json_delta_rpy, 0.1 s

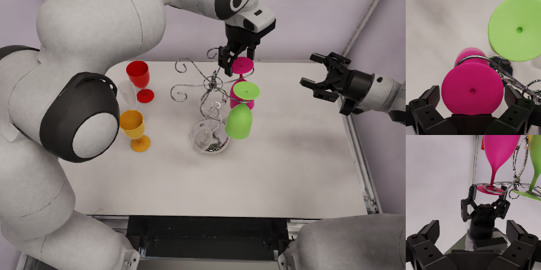R 453 -265 369, 42 91 2, -90 42 -9, 85. L 491 -82 338, -11 -11 -99, -70 71 0, 85. Camera -98 9 947, 50 2 -87, 3 -100 -1

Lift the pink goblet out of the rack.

{"left": {"rotation": {"roll": 0.1, "pitch": 0.0, "yaw": -0.3}}}
